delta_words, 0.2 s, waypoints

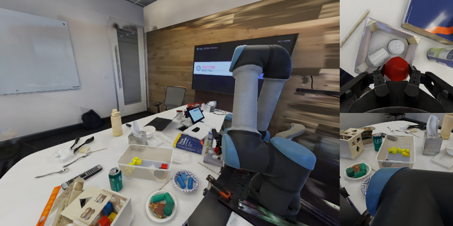R 382 572 788, -8 98 16, 6 -16 99, 53. Camera 645, 1 34 94, 100 -3 0

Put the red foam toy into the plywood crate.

R left 1 down 3 near 3 tipaway 0 close 40
